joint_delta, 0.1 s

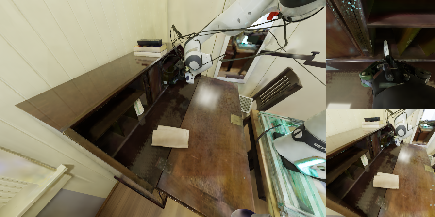R joints -44 46 26 -94 117 169 32, 718 -280 32, 80 3 -60, 4 -100 1, 19. Camera 413 412 454, 35 -64 -69, -90 -44 -5

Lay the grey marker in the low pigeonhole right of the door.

R513534507553446525558481
